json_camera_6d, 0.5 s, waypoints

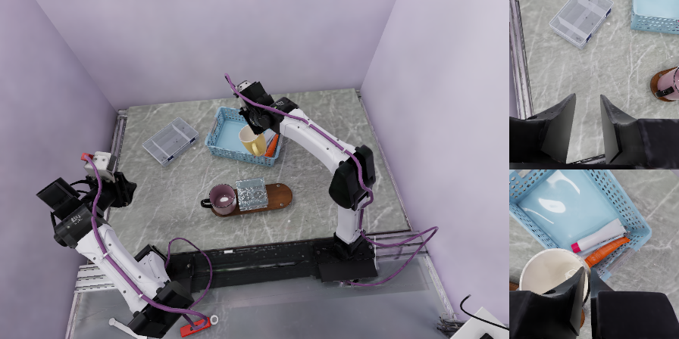R 7 -153 901, -24 -20 95, 81 -58 8, 9. L -370 42 755, 14 -54 83, 99 11 -10, 34. Camera 940, -2 -47 -88
{"right": {"position": [0.007, -0.153, 0.901], "rotation": [-0.540, -0.787, -0.298, 0.808, -0.584, 0.080], "gripper": 0.009}, "left": {"position": [-0.370, 0.042, 0.755], "rotation": [0.037, -0.835, -0.549, 0.990, 0.107, -0.096], "gripper": 0.034}}

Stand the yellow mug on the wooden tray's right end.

{"right": {"position": [0.012, -0.117, 0.875], "rotation": [-0.787, -0.554, -0.270, 0.498, -0.830, 0.249], "gripper": 0.000}, "left": {"position": [-0.370, 0.042, 0.756], "rotation": [0.038, -0.835, -0.549, 0.990, 0.107, -0.096], "gripper": 0.034}}
